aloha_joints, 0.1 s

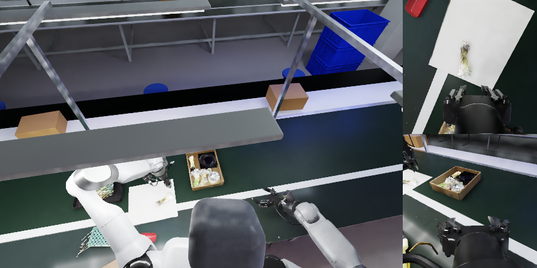R joints -151 13 95 117 59 -13 -27, 407 -295 141, 55 54 -64, 70 -71 1, 87. L joints 115 52 -56 -99 85 -39 -21, 463 230 90, 4 -13 -99, 79 61 -5, 39. Camera -71 15 1257, 63 2 -78, 4 -100 1
[2.012, 0.903, -0.975, -1.722, 1.478, -0.684, -0.364, 0.45, -2.630, 0.226, 1.666, 2.038, 1.031, -0.230, -0.470, 0.99]

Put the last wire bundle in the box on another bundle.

[1.898, 0.813, -0.816, -1.821, 1.708, -0.550, -0.523, 0.46, -2.630, 0.226, 1.666, 2.038, 1.031, -0.230, -0.470, 1.00]
